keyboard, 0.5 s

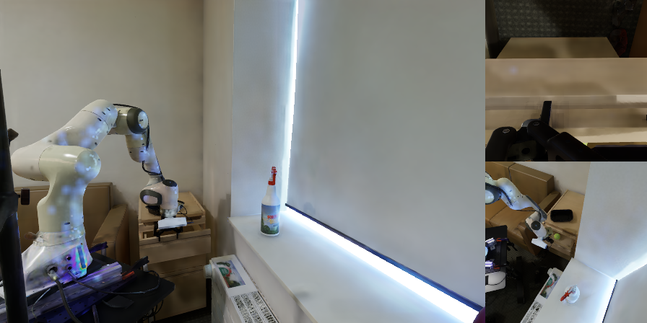R -391 602 1227, -11 97 22, -92 -1 -39, 89. Camera 522, 0 13 99, 100 -2 0

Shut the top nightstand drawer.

> a23 w55 i7 j2
